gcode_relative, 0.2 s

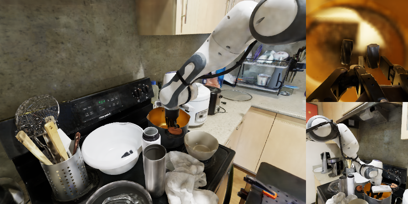R 600 -114 28, 0 0 -100, -87 50 0, 28. Camera 205 443 542, 62 -66 -42, -73 -68 -2

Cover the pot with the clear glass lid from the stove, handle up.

G91 G1 X0.1 Y0.2 Z4.2 A0.0 B0.0 C0.0 S28.3
